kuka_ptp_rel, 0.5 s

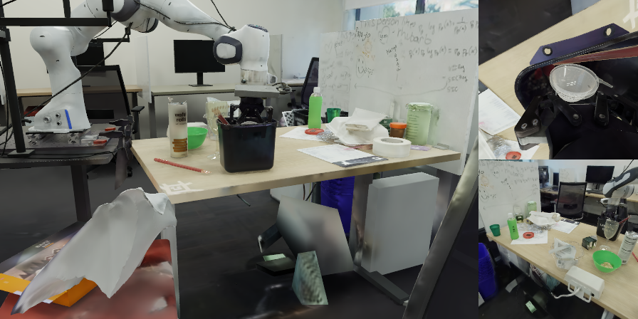R joints -20 59 -14 -63 17 116 -119, 663 -348 112, -6 8 -100, -99 14 7, 75. Camera 451 -1581 382, 14 95 -27, 99 -14 0

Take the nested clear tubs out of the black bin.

PTP_REL {A1 0.22, A2 -5.43, A3 -0.34, A4 0.84, A5 -2.01, A6 -5.33, A7 1.33}
GRIP(73.7)
